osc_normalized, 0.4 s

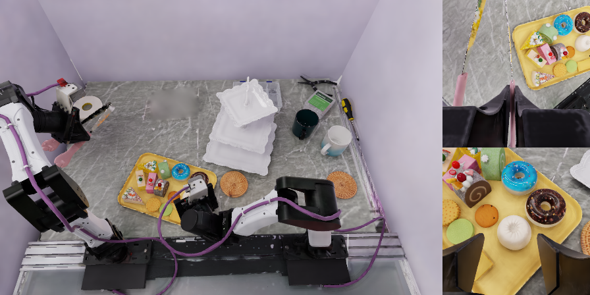R 156 82 63, 83 42 -36, 44 -90 -1, 73. L 279 376 257, 47 -52 -72, -60 -78 17, 5. Camera -192 7 941, 52 -3 -85, -3 -100 2

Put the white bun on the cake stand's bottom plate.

[-0.005, 0.001, -0.003, -0.002, 0.002, 0.003, -0.63, 0.000, 0.000, 0.000, 0.000, 0.000, 0.000, 1.00]
